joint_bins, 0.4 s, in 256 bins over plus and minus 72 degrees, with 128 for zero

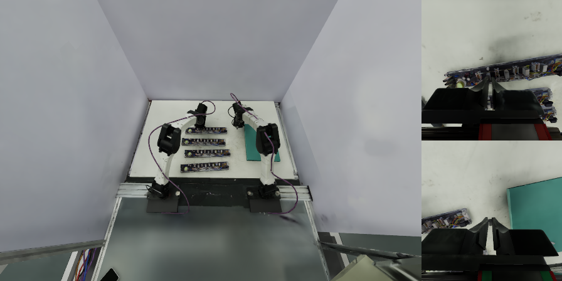R joints 17 124 100 -41 15 27, 475 -186 70, 46 -12 -88, -24 -97 0, 6. L joints -27 132 106 -37 -8 -15, 479 89 49, 48 -7 -87, -16 -99 -1, 5. Camera -175 7 967, 50 1 -86, 0 -100 -1

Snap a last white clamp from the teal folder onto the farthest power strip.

135 138 137 135 125 122 0 128 127 127 129 128 128 13
